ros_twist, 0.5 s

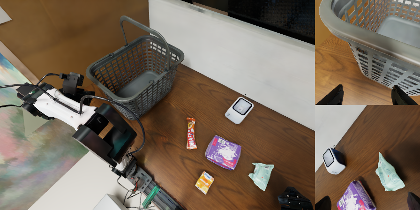R 244 -243 210, 86 1 -51, -35 -71 -61, 75. L 91 547 264, 79 30 -53, 36 -93 0, 49. Camera -30 69 755, 44 36 -83, 63 -78 0

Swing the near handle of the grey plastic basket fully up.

right_twist: {linear: {x: 0.000, y: 0.000, z: 0.000}, angular: {x: 0.00, y: 0.00, z: 0.00}}
right_gripper: {position: 0.075}
left_twist: {linear: {x: 0.000, y: 0.001, z: 0.000}, angular: {x: 0.00, y: 0.00, z: 0.00}}
left_gripper: {position: 0.050}
